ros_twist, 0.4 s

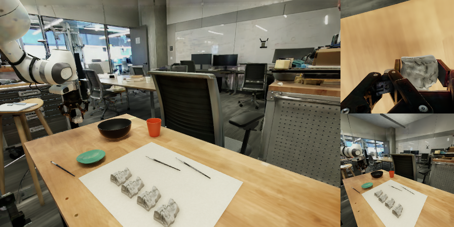R 531 474 94, 8 20 -98, 97 -26 2, 49. Camera 240 -468 387, 70 64 -31, 67 -74 -2

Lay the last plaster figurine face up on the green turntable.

twist: {linear: {x: -0.001, y: 0.000, z: 0.001}, angular: {x: 0.01, y: -0.01, z: 0.00}}
gripper: {position: 0.009}
